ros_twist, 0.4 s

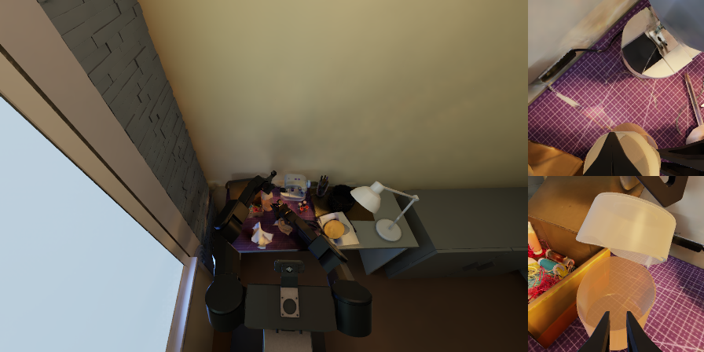R 593 47 60, 70 66 -29, 69 -73 1, 13. L 669 69 133, 35 -31 -88, -66 -75 0, 0. Camera -95 61 1216, 63 3 -78, 3 -100 -2

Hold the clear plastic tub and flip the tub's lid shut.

right_twist: {linear: {x: 0.001, y: -0.001, z: 0.000}, angular: {x: 0.00, y: 0.00, z: 0.00}}
right_gripper: {position: 0.012}
left_twist: {linear: {x: -0.042, y: -0.006, z: 0.000}, angular: {x: 0.00, y: 0.00, z: 0.04}}
left_gripper: {position: 0.000}
